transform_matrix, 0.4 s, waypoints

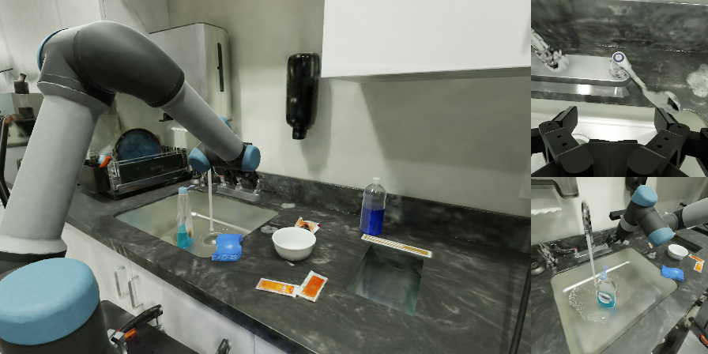R 705 188 85, 50 2 -87, 4 -100 0, 85. Camera -90 -431 413, 80 53 -28, 55 -84 -1
matrix: 0.866 0.036 0.498 0.705 0.032 -0.999 0.015 0.188 0.499 0.003 -0.867 0.085; gripper: 0.085

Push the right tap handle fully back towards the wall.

matrix: 0.864 0.087 0.495 0.717 0.077 -0.996 0.041 0.172 0.497 0.003 -0.868 0.087
